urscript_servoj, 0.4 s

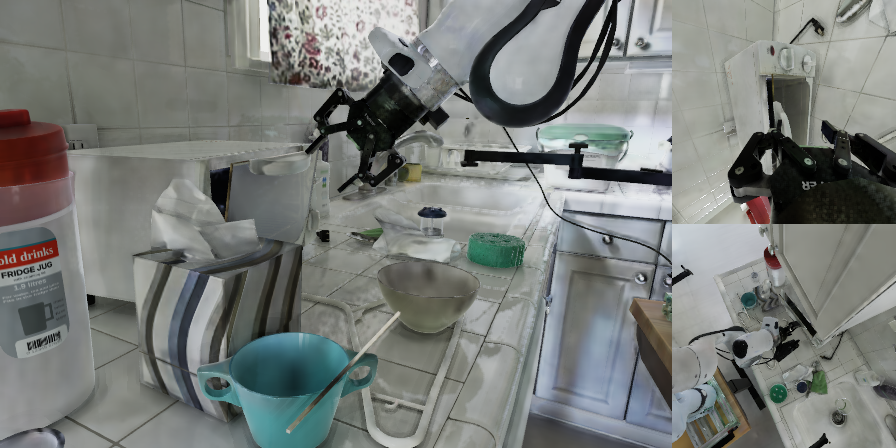R joints -3 7 0 -146 0 200 -90, 622 -24 176, 72 -3 -70, -69 3 -72, 68. Camera 405 610 257, 29 -93 -24, -95 -31 2
servoj([-0.0447, 0.1296, 0.0080, -2.5472, 0.0070, 3.4868, -1.5683])
rq_move(49)

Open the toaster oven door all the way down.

servoj([-0.0513, 0.0849, 0.0073, -2.5879, -0.0128, 3.4690, -1.5566])
rq_move(48)
